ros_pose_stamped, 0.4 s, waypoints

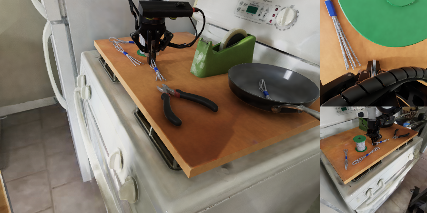R 577 137 78, 0 -1 -100, 94 -35 0, 10. Camera 175 -368 336, 55 62 -56, 77 -64 5
pose: {position: {x: 0.5771, y: 0.1372, z: 0.0780}, orientation: {x: 0.822, y: 0.570, z: -0.003, w: 0.002}}
gripper: {position: 0.0098}

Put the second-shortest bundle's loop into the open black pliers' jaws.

pose: {position: {x: 0.5791, y: 0.1372, z: 0.0804}, orientation: {x: 0.822, y: 0.570, z: -0.002, w: 0.002}}
gripper: {position: 0.0000}
